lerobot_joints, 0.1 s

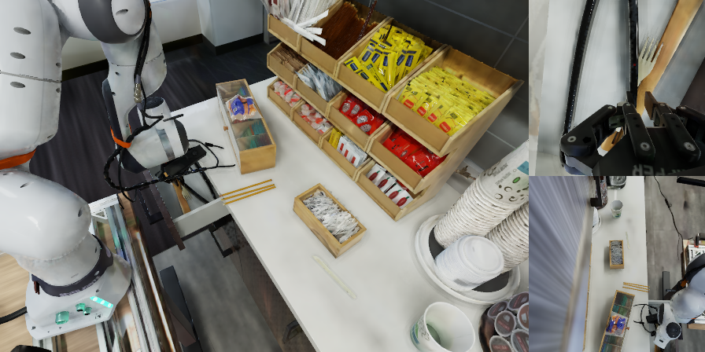R joints 42 39 -1 -140 -49 180 -18, 259 322 -123, 0 0 -100, -95 -32 0, 22. Camera 226 -392 708, 29 55 -78, 88 -47 0
{"j1.pos": 41.8, "j2.pos": 39.5, "j3.pos": -0.6, "j4.pos": -139.9, "j5.pos": -49.0, "j6.pos": 179.8, "j7.pos": -18.5, "grip.pos": 25}

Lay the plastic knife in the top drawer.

{"j1.pos": 40.2, "j2.pos": 37.1, "j3.pos": 1.2, "j4.pos": -141.4, "j5.pos": -48.5, "j6.pos": 178.3, "j7.pos": -19.2, "grip.pos": 38}
